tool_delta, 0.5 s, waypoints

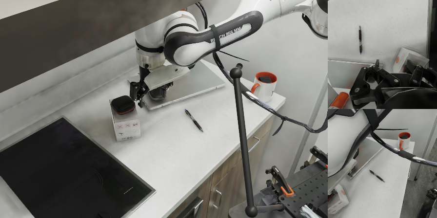R -40 684 837, 0 100 7, -85 4 -52, 83. Camera 812, 0 65 76, 100 0 0

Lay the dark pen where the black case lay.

R565369559498485514457
